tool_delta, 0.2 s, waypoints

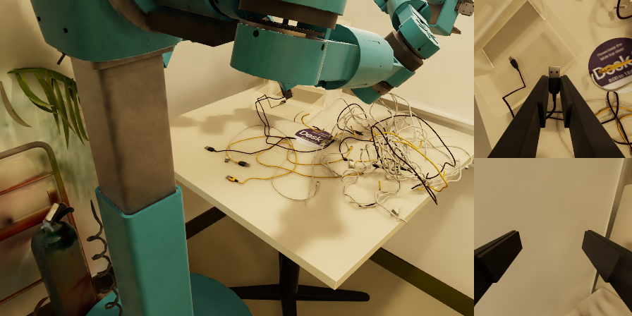R 603 249 1117, 73 43 54, -30 90 -30, 71. L 161 510 1214, 31 91 29, 34 18 -92, 13. Camera 616, 0 53 85, 100 0 0

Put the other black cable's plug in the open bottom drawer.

R501503500500500500501 L523477519506504482487
